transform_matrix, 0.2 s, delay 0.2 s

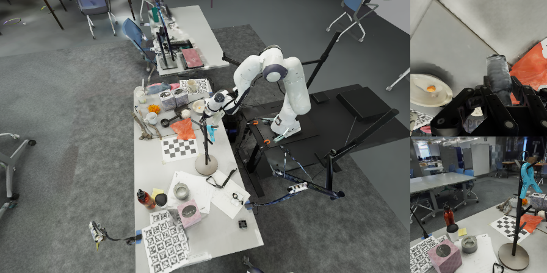R 572 -229 123, 27 -29 -92, 75 66 1, 37. Camera 811 676 1298, -15 -53 -83, -96 28 0
matrix: -0.601 0.754 0.265 0.572 0.696 0.657 -0.289 -0.229 -0.392 0.011 -0.920 0.123; gripper: 0.037

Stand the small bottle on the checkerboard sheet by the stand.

matrix: -0.723 0.613 0.317 0.611 0.564 0.790 -0.241 -0.189 -0.399 0.004 -0.917 0.126; gripper: 0.000
